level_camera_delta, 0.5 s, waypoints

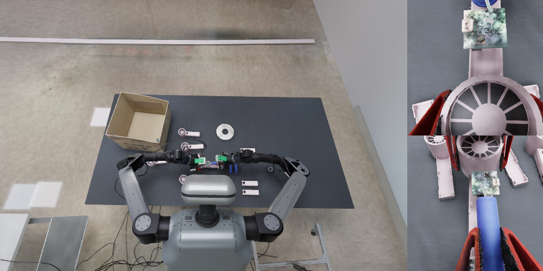R 109 1118 277, -70 71 1, 2 1 100, 19. L -4 1154 273, 58 82 0, -1 1 -100, 58. Camera 1246, 1 92 39, 100 -2 0

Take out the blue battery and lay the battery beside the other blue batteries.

R500500500500500500481 L460516339500499499459
